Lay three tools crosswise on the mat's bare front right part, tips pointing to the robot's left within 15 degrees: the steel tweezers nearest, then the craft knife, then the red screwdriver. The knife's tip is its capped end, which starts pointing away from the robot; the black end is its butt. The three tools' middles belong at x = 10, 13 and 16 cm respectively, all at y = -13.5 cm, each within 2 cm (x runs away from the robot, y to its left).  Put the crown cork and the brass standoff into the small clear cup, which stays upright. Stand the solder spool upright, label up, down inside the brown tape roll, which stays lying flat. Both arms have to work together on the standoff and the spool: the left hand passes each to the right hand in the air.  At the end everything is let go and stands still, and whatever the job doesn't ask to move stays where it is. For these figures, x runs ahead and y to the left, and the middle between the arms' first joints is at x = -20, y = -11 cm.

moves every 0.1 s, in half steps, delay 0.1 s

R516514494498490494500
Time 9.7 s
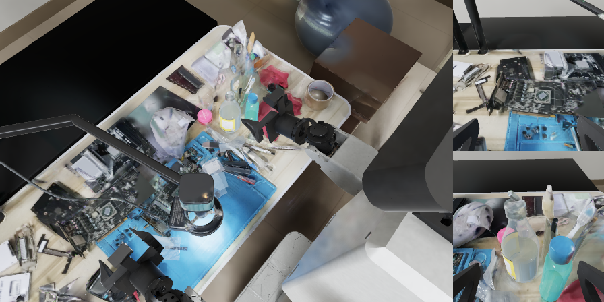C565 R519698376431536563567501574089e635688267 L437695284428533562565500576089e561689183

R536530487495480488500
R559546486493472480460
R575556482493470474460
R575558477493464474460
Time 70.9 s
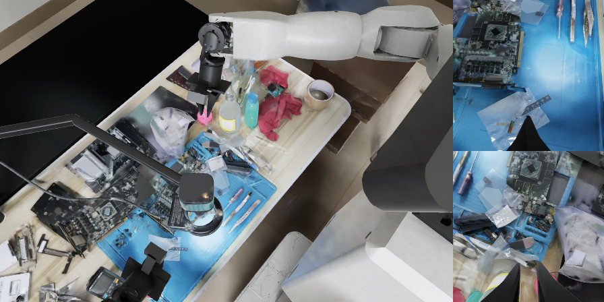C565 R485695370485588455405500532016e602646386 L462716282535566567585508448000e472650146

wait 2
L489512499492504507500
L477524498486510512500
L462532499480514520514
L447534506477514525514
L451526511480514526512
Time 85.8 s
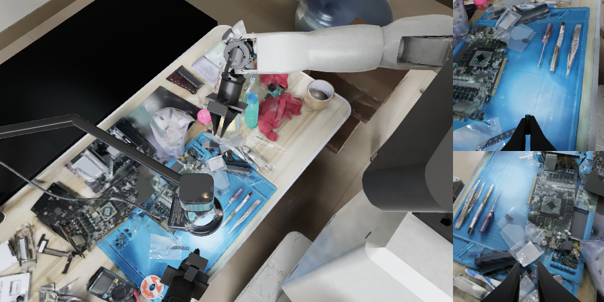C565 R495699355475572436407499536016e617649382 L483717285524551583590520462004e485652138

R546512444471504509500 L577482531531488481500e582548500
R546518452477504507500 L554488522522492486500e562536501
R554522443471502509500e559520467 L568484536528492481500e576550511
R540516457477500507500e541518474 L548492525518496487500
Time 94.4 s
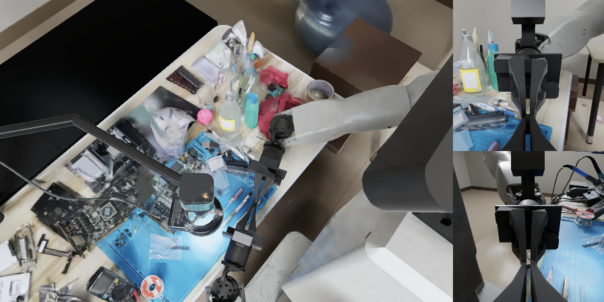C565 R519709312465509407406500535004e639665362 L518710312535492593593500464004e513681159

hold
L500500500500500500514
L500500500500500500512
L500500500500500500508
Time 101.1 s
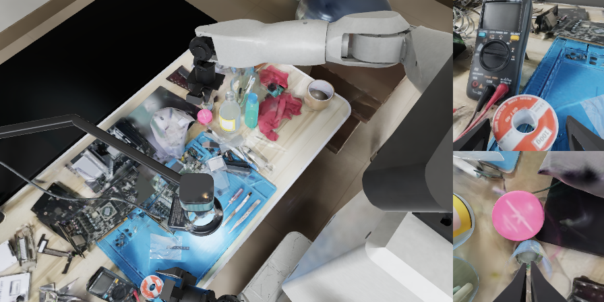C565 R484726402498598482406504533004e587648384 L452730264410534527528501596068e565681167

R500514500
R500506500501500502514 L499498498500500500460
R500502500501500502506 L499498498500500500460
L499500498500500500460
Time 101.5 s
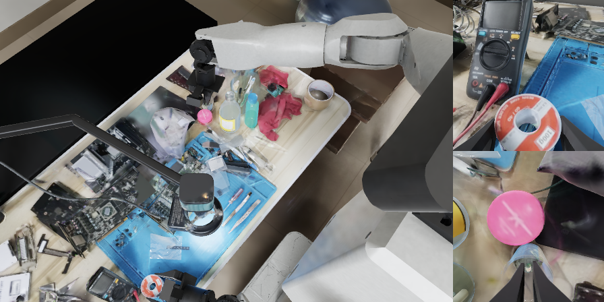C565 R484728401497598482406503533010e587649383 L452730264410534526528501596055e565681167

L500500500500500500460
L500500500500500500460
L500498500500500500460
hold
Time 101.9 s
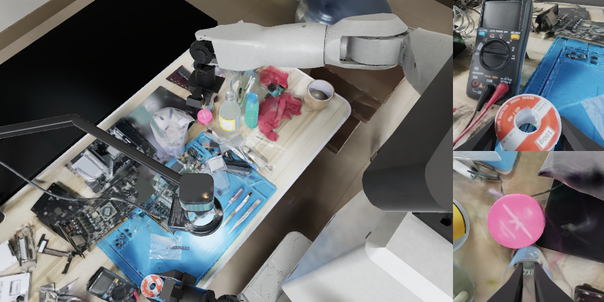C565 R484728401497598483405503532010e587649383 L452730264410534526528501596055e565680167

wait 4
R500482500 L507480502500502500490
R500462500 L515460505500506500490
R498428491500498500500 L542458524501524502490
R495404488500498500500 L568472539501540502490
R484390461500490500520 L589488550500554503490
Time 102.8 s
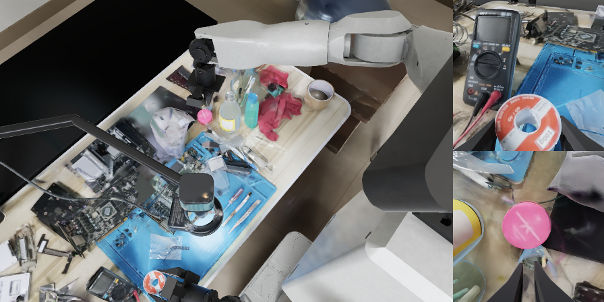C565 R485722398499598482405505531010e589647385 L457725268413535535537499593055e564678163

R479392436500482500520 L592488547498556504490
R491412417500474500513 L590484552500558506490
R503432412500470500500 L587482554501558504490
R530454407500462500500 L584480560501558504490
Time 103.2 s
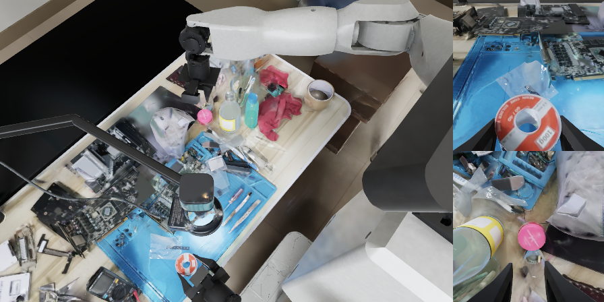C565 R482702386502598483402505518029e590641388 L476724279434536566570499571055e556672149

R549466404501454502500e534468521 L579480561501558504490
R572484400503446503500e551466522 L573478566501558504490e401502480
R581488398502442506500 L568476568502558506490e398510496
R575488403502442511500 L562476571502558506490
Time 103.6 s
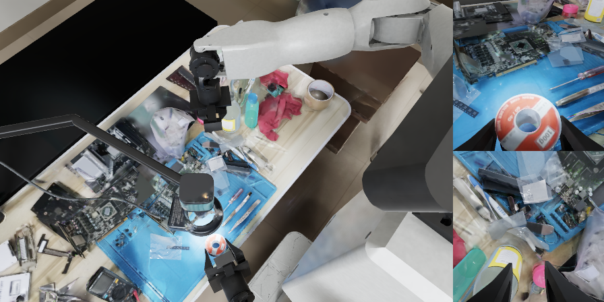C565 R493699364507598484401505484029e596638390 L495723291466537587593498537055e541671144

R577500406504442510500 L559476573502556506490
R579512405502444509500 L552478574502552506490
R551512440500468506500 L525482550505532506490
R544508443501468507500 L522484547504530505490
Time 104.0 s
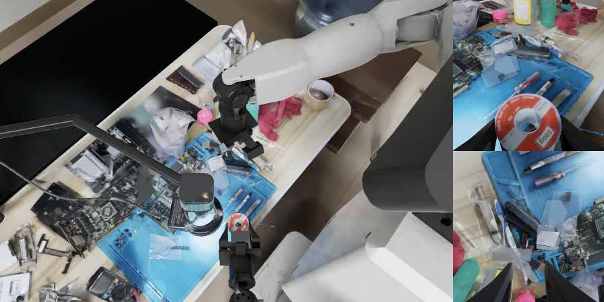C565 R507698346505599488415498448029e604636391 L508720304500536593600498501055e525675148

R523504472502480506500e511484506 L523492533503524503490
R538506446499468508500e517488504 L535488549503534503490
R543510436503458513500 L537484555503538503490
R531500454502470511500 L522484547504530505490
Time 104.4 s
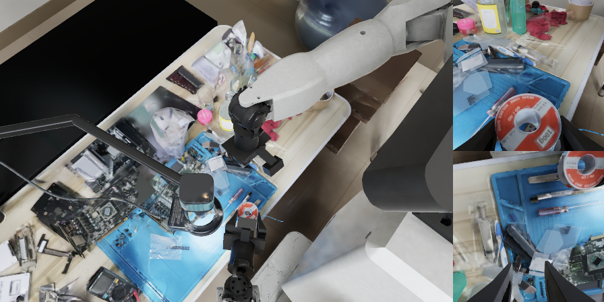C565 R513701337501600491427495431029e608636391 L516720311519536591598498480055e517679154

R535510451498476504500 L510482539504520505490
R534514454501472507500 L513488531503518503490
R533514453501470510500 L514494519501514502490
R531520454500476506500 L502490514504504502490
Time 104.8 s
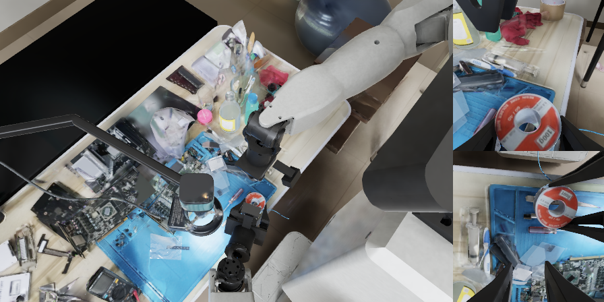C565 R519702327496600492444491418029e611637390 L520719316533537587594498465055e510682161

R517526477500488503500 L500492506
R505526488498494501500 L501494504
R502524493 L500494503
R500522497 L501494504
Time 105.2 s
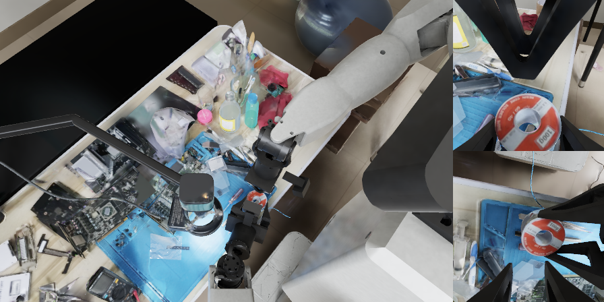C565 R522706323495599491451490413029e613639389 L520718317534536587593499463055e509682163

R500516497 L501494502
R497512497e501516492 L501496502
R499508498e502514493
R500506497
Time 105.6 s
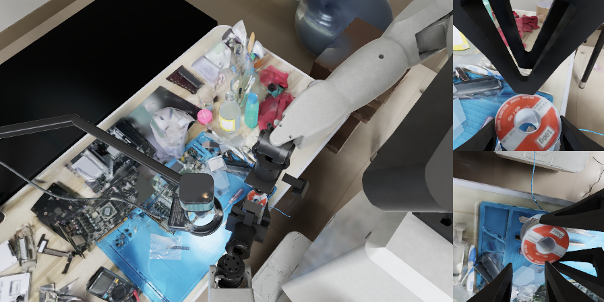C565 R522709322494599491451489413029e614640388 L521718318535535587593499463055e509683163

R502504499
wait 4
R500504497
R502510496
R502516496
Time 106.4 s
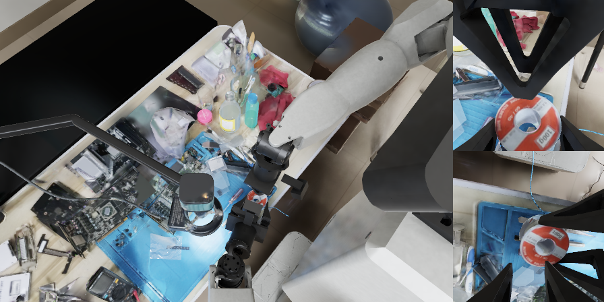C565 R522710322495599491451490413029e614642388 L521718318534535587593499463055e509683163

R503520495
R500520494
R500520494
R500518494
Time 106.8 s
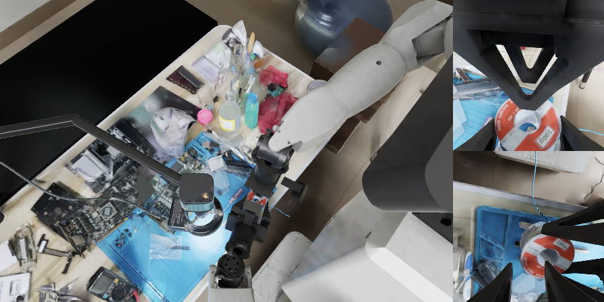C565 R523714322495600491452490413029e614643387 L521718318534535587593499463055e509683163

R502520496
R500516497e504516489
R500512497e504516489
R500506494500500500471
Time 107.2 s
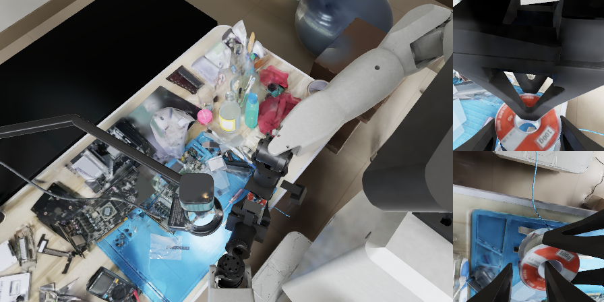C565 R523717321495599491451490413029e614645386 L521718318534535587593499463055e509683163

R500504497502500499471
R501500502502500499479
R501500502500500500479
R501502502500500500479
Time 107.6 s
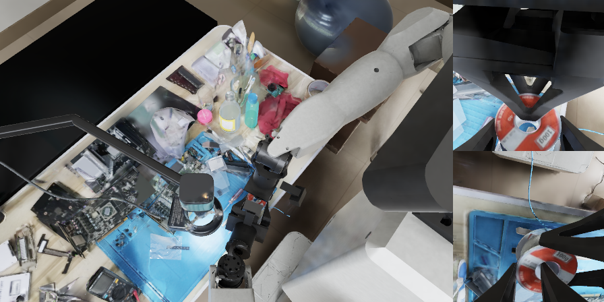C565 R522717321495600491451490413022e614646385 L521718318534535587593500463055e509683163

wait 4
L500500500500500500515
L500500500500500500515
L500500500500500500514
L500504500
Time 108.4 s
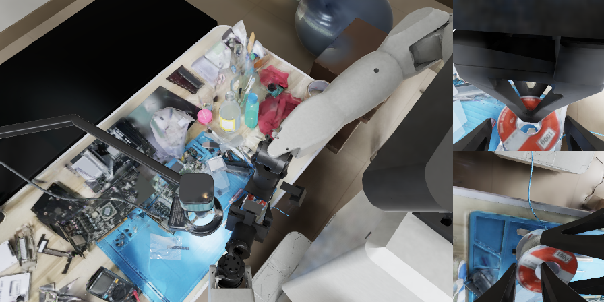C565 R523718321495600492452490413022e614646385 L521717318534535587593500463066e509683163

R497496500 L499506498
R497496500 L500504500
R497496500
R508492522 L492502475
R518490545500502500490 L483502454
R543486577502516499490 L474504427
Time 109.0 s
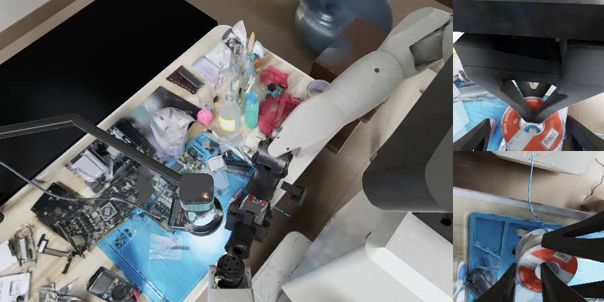C565 R523717321495599491452489413022e616645385 L519716317534534588593500464068e509682161

R535490565503518497490 L484510442
R546486568503524497490 L483508438
R531492542500516497490 L488502462
R541486557500522497490 L488500447
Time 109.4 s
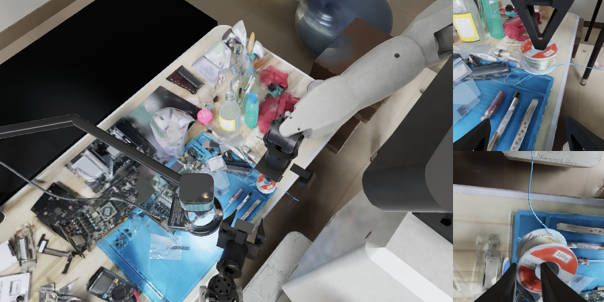C565 R531715334495600493442491419022e627637387 L515717306533535588593501464068e506675152

R535492549502518499490 L489504460
R549488569503526497490 L481506442
R541492550502520499490 L490504461
R548486564500524497490 L494502463
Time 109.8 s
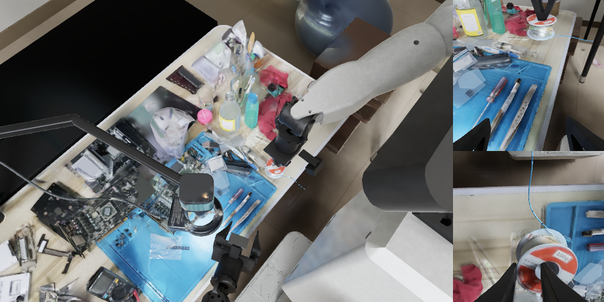C565 R537713344495600494431493428022e637630387 L512717298533535588593501464068e504670146

R539492548502518496490e549472489 L496502480
R552488569502526496490e562458486 L495502473
R542498548502520496490 L496500480
R558498564499526496490 L498502486
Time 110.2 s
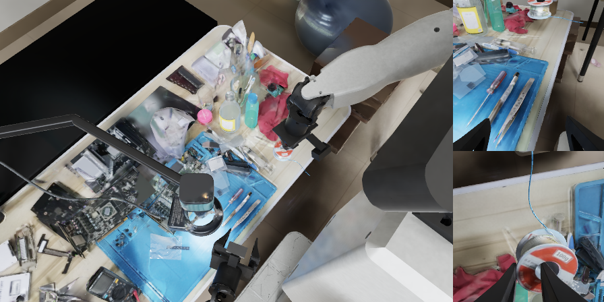C565 R544710355495600496422494438022e646623386 L511717294534535587593500464068e503666143

R570492596503534495490 L502502496
R578488617505538496490
R587490631508538493490
R577494619505536496490
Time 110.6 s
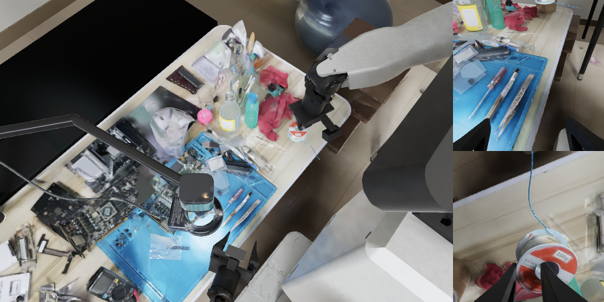C565 R557709371497600497411496456022e657612383 L510717292534535587593500464068e502665142

R573496617502534496490
R569500615502532496490
R567500619505532496490
R556498600503526497490
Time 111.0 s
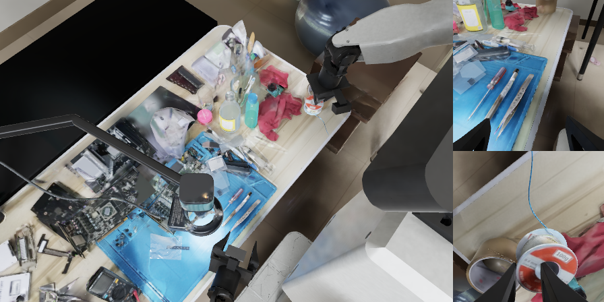C565 R570709392499600498403499477022e665603379 L510717292534535587593500464068e502665142

R547496587503522497490
R534502563502516499490
R522506547501512502490
R514516528501508502490
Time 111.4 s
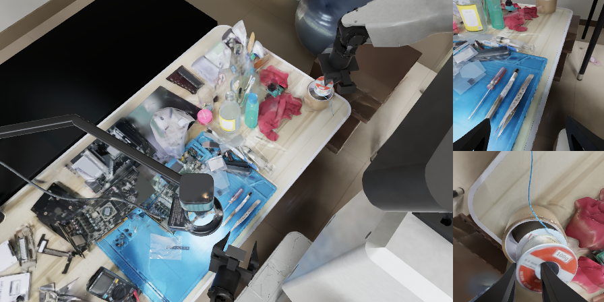C565 R579709408501600500400501490022e667600378 L510717292534535587593500464068e502665142

R509524516
R505526506
R503524503
R499518498
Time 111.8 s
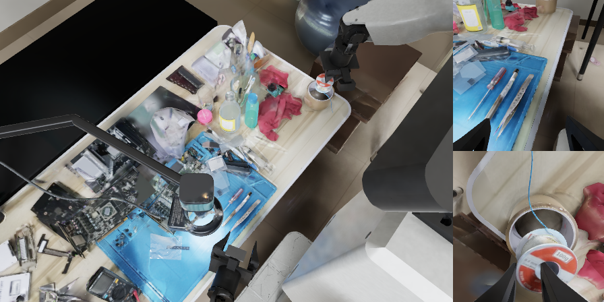C565 R581712411500600501400500493022e667601378 L510717292534535587593500464068e502665142

R499514498
R501508502
R504506502
R503504500
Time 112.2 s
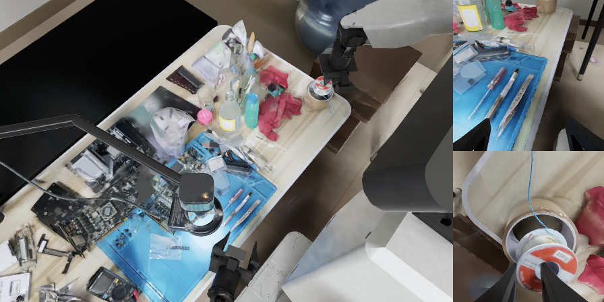C565 R580714411500600500400500493022e666602378 L510717292534535587593500464068e502665142

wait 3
R494510500500500506490
R486516499498500513490
R490526498498500510490
R500534497
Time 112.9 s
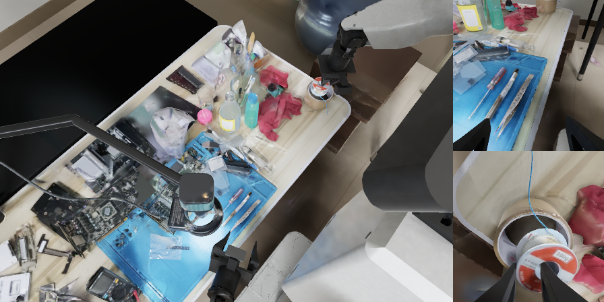C565 R578716411495600500400495493022e666603378 L510717292534535587593500464068e502665142

R502542499
R497546497
R497540497
R497534497
